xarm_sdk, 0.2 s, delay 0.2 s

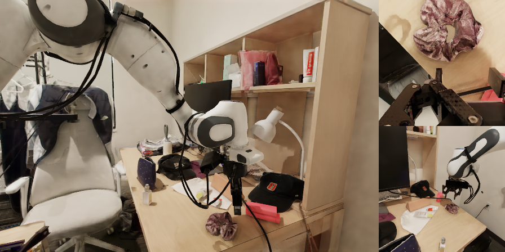R 675 -114 74, 9 -5 -99, 72 69 3, 63. Camera 225 -489 418, 55 82 -14, 83 -56 2
arm.set_servo_cartesian([674.9, -113.7, 73.7, 178.3, 6.0, 133.7])
arm.set_gripper_position(608)

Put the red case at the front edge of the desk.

arm.set_servo_cartesian([785.0, -113.7, 84.7, 179.8, 13.8, 123.7])
arm.set_gripper_position(617)
